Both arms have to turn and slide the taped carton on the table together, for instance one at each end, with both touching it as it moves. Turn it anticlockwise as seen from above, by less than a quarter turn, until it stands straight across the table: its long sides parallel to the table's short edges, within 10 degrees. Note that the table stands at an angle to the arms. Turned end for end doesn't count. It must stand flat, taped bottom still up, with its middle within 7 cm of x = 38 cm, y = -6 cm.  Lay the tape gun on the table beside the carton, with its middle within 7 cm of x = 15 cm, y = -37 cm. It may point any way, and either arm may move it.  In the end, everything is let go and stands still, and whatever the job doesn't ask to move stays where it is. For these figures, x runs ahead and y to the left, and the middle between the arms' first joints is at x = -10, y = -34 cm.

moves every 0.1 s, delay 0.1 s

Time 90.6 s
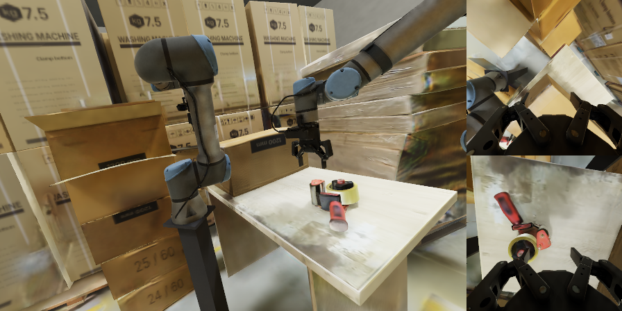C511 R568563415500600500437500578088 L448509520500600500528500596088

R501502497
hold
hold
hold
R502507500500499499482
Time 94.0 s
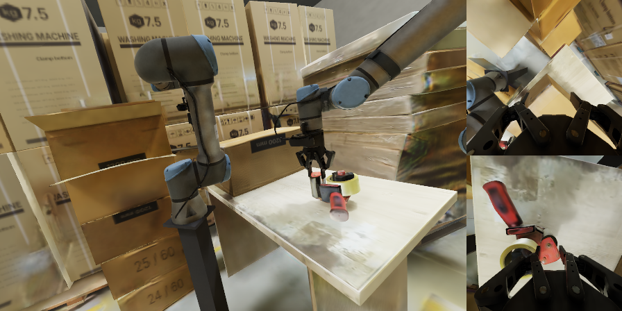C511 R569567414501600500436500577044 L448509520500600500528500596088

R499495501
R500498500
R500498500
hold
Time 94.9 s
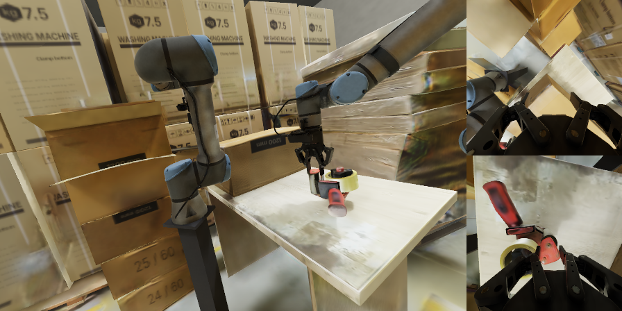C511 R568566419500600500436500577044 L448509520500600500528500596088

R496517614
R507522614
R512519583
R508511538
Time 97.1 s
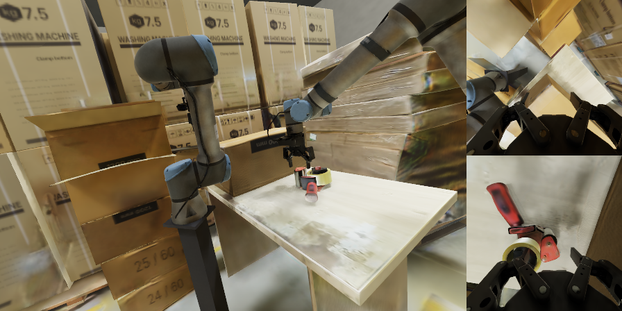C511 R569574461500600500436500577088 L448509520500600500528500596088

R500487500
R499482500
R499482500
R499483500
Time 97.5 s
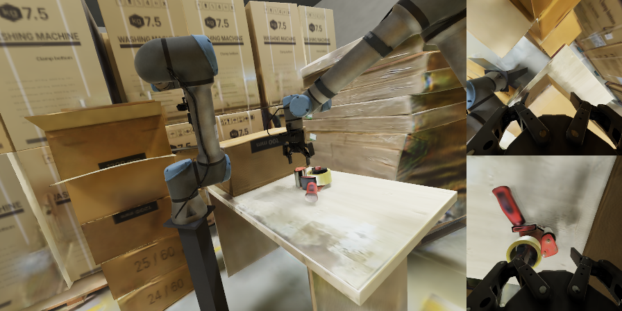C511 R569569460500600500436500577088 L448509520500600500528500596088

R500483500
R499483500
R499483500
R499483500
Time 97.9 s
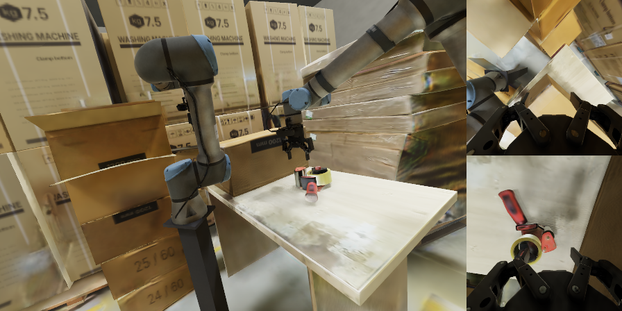C511 R569563460500600500436500577088 L448509520500600500528500596088

R500483500
R500482500
R500483500
R499489500
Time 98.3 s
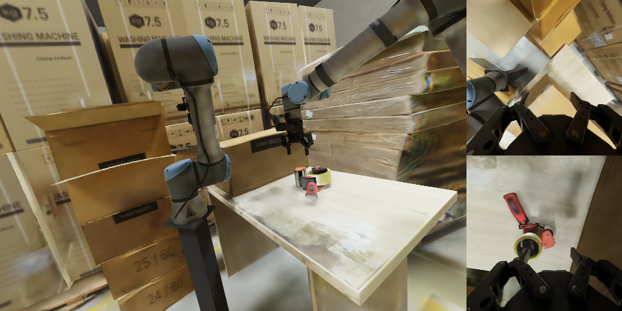C511 R569557460500600500436500577088 L448509520500600500528500596088

R500495500
hold
hold
hold
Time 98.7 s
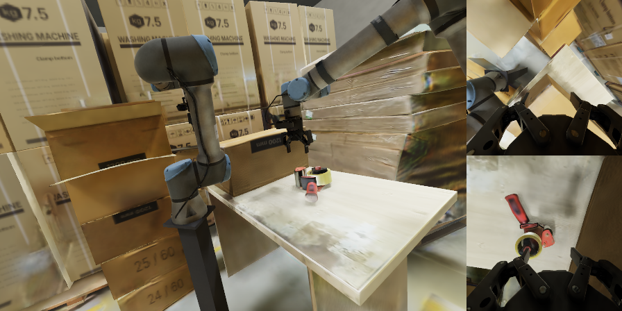C511 R569556461500600500436500577088 L448509520500600500528500596088

hold
hold
hold
hold
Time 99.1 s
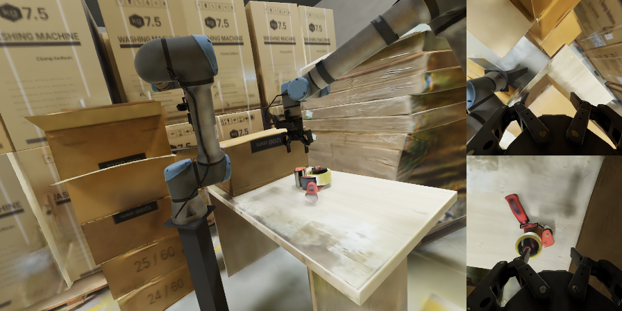C511 R569556460500600500436500577088 L448509520500600500528500596088

hold
hold
hold
hold
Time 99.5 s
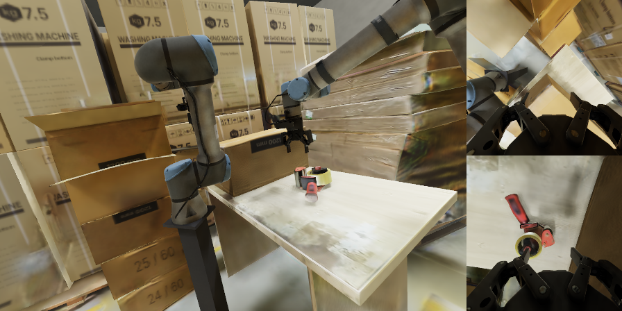C511 R569556460500600500436500577088 L448509520500600500528500596088

hold
hold
hold
hold
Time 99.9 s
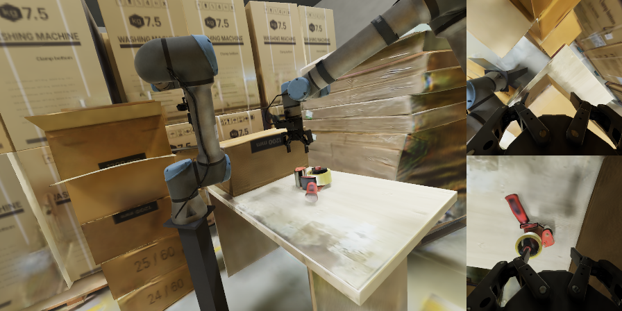C511 R569556460500600500436500577088 L448509520500600500528500596088

done
